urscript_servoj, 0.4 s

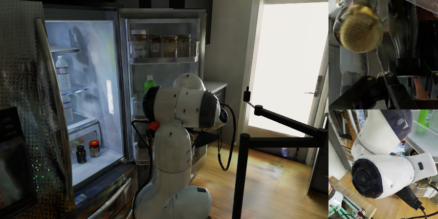R joints -45 -11 -20 -138 75 139 -111, 346 -461 218, 82 -15 -56, 19 98 1, 32. Camera -406 456 789, 65 -68 -34, -72 -69 0
servoj([-0.7767, -0.1887, -0.3416, -2.4114, 1.3176, 2.4310, -1.9329])
rq_move(163)

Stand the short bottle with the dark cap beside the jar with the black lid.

servoj([-0.7791, -0.3561, -0.3346, -2.5388, 1.5776, 2.5139, -2.0782])
rq_move(253)
